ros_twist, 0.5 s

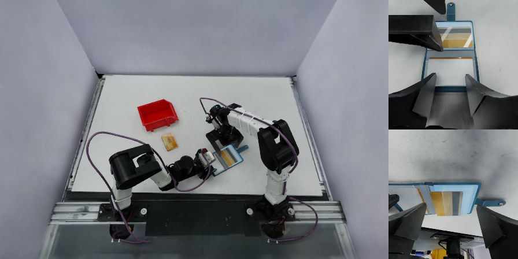R 275 -147 33, 0 -4 -100, 48 -88 3, 88. L 203 -72 23, 46 -84 -30, -88 -48 0, 50. Camera -164 9 946, 51 0 -86, 0 -100 0

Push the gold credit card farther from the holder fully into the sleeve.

right_twist: {linear: {x: 0.001, y: 0.000, z: -0.020}, angular: {x: 0.00, y: 0.00, z: 0.00}}
right_gripper: {position: 0.088}
left_twist: {linear: {x: 0.000, y: 0.000, z: 0.000}, angular: {x: 0.00, y: 0.00, z: 0.00}}
left_gripper: {position: 0.050}
